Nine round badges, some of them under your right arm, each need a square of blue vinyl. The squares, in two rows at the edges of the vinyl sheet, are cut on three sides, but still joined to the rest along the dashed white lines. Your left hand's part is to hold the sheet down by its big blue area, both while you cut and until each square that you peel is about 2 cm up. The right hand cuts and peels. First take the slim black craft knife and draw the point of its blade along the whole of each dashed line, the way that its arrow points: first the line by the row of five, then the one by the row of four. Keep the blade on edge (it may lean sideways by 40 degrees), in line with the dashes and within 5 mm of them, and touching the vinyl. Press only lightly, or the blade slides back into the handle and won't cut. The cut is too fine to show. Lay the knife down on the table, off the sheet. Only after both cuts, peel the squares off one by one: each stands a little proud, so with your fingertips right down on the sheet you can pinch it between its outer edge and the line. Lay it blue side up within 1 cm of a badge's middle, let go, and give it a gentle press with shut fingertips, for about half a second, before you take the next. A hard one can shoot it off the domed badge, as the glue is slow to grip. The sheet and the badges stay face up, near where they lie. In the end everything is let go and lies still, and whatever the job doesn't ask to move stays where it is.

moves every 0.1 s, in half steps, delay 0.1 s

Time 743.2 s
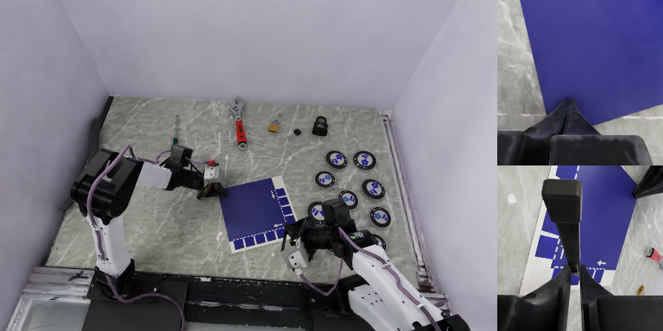C557 R527713328423561519458429557009 L483725364591542497497501400000

L475544488487492517500
L475544488487492517500
L475544488487492517500
R498492498489510491491 L475544488485492517500
R494484494477522482491 L475544488485492517500
R491488487460534471491 L475544488485492517500
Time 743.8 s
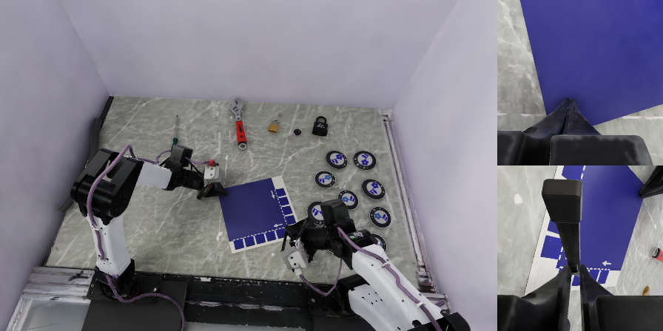C557 R527715326426566516455435561009 L483725364591542497497501400000

R495486492451548461491 L475544488487492517500
R507502491449560451491 L475544490487492517500
R517518485450566443491 L475544490487492517500
R523526480460568437491 L475544488487492517500
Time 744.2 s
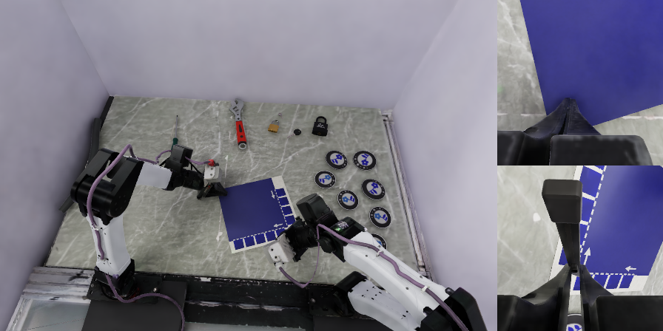C557 R524716322446584508454462580009 L483725364591542497497501400000

R523520482471568432491 L475544488487492517500
R521520487483566427491 L475544488487492517500
R521522489493564424491 L475544488485492517500
R523522490505556427491 L475544488485492517500
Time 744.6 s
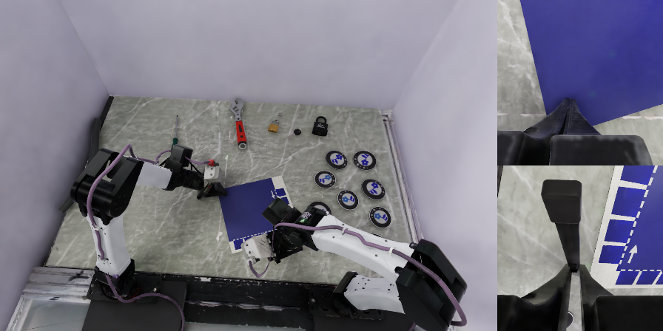C557 R526722316482598502465491593009 L483725364591542497497501400000

R524520494512548433491 L475544488485492517500
R522512499516536447491 L475544490487492517500
R520508503515528459491 L475544490487492517500
R517500507514520473491 L475544490487492517500
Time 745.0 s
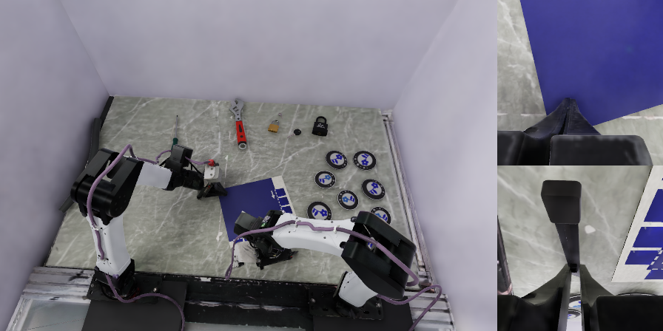C557 R529727313510599504477498597009 L483725364591542497497501400000

R511496509511514481491 L475544490487492517500
R503492510509510489491 L475544490487492517500
R497488510508506493491 L475544490487492517500
R495486510506504498491 L475544488487492517500
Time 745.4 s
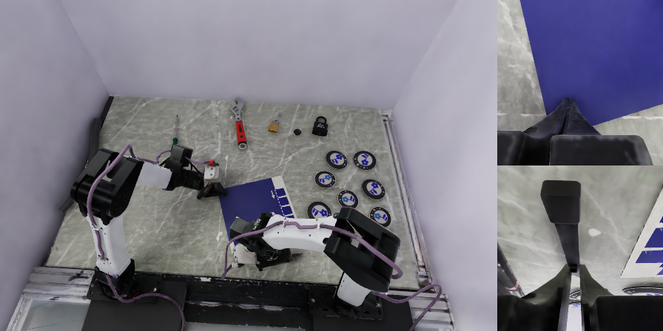C557 R532729313520598506482498598009 L483725364591542497497501400000

R495486510506504498491 L475544488487492517500
R495486510506502498491 L475544488487492517500
R495486510506502498491 L475544488485492517500
R497488508 L475544488485492517500
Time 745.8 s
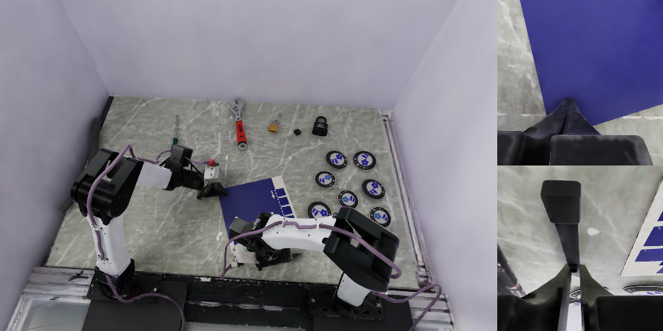C557 R531728314520598507483497598009 L483725364591542497497501400000

R500494504 L475544488485492517500
R504498500 L475544490487492517500
L475544490487492517500
L475544490487492517500
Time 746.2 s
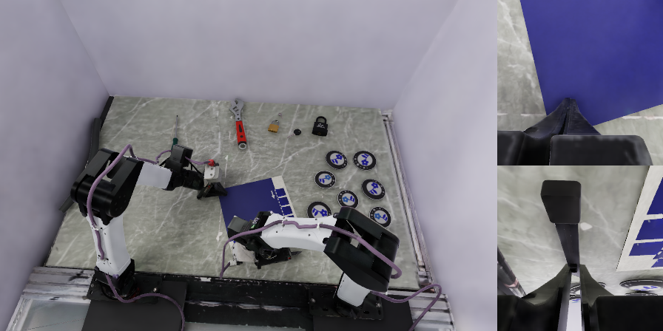C557 R531727314522597508483495599009 L483725364591542497497501400000

L475544490487492517500
L475544490487492517500
R506512498496500494491 L475544490487492517500
R514524493493500486491 L475544488487492517500
R515528491491500485491 L475544488487492517500
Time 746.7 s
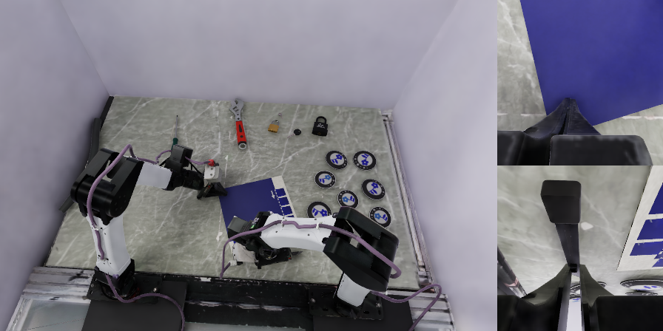C557 R532729314524597507483497599009 L483725364591542497497501400000

R516524493493500486491 L475544488487492517500
R506512496496500494491 L475544488485492517500
R502506498 L475544488485492517500
R502506498498500500524 L475544488485492517500
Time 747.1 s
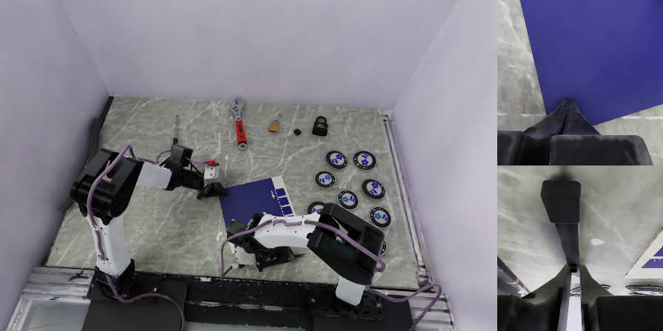C557 R534731313530595504483501599009 L483725364591542497497501400000

R502506498498500500524 L475544490487492517500
R502506498498500500522 L475544490487492517500
R500506498 L475544490487492517500
R500506498 L475544490487492517500
